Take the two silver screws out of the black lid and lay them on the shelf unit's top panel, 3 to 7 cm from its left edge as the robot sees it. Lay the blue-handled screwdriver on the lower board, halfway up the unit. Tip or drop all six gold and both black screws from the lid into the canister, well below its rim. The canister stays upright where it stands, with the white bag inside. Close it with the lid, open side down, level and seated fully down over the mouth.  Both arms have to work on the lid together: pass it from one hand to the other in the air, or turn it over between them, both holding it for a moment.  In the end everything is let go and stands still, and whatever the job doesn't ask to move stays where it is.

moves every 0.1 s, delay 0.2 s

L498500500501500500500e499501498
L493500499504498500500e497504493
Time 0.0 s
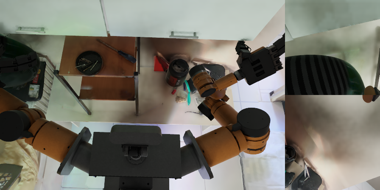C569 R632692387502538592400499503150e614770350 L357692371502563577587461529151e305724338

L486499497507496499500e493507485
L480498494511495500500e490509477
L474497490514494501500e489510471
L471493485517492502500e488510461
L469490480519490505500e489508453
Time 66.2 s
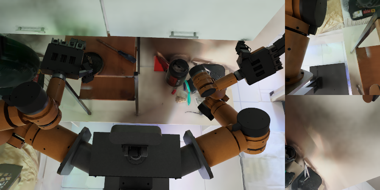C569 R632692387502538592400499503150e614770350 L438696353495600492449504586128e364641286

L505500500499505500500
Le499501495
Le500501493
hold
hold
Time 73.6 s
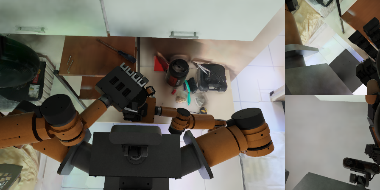C569 R499707326517402490583509555135e615793315 L490702322489599490504511599097e383643278

R500500499500499500493
hold
hold
hold
hold
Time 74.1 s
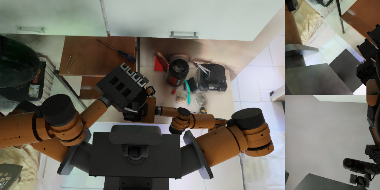C569 R500707326516402491583509556098e615793316 L490703322489599489504511599097e383643278

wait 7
L500500500500500500538
L500500500500500500538
L500500500500500500511
hold
hold
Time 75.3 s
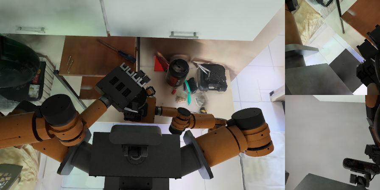C569 R499707326516402491582508556097e615793316 L490703322489599489504511599134e383643278

hold
L500496500
L500492500
L500484499
L500477499
L496476500
L491478500
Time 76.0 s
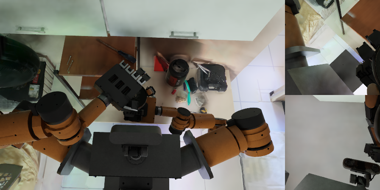C569 R499707326516402491582508556097e615793316 L489697322488599490504510599134e383643279

L495488499e495501496
L499497500e500502494
hold
hold
hold
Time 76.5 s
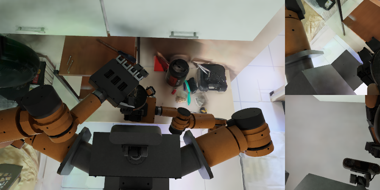C569 R499707326516402491582508556097e615793316 L487690322489599490504511599134e380642280

hold
R503502499 L496499503502500501460
R507503498500499501500 L492497506504499502460
R514507496501497502500 L484495511508498504463
R520511494501497502500 L476495516512498506462
R528518498501498502500 L469493521516498509500
